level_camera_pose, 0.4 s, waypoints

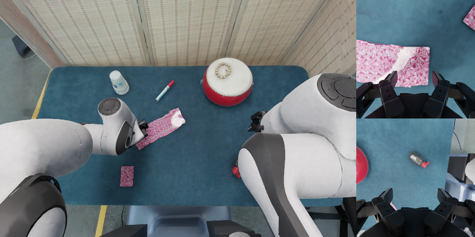R 214 551 148, -2 100 4, 3 4 -100, 85. L -204 844 271, 4 100 3, -81 5 -58, 66. Camera 879, -2 92 39, 100 2 0
R554638287498600504503504400085 L449711318504600503419505442066

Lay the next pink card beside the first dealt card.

L450714316504600503419505442066
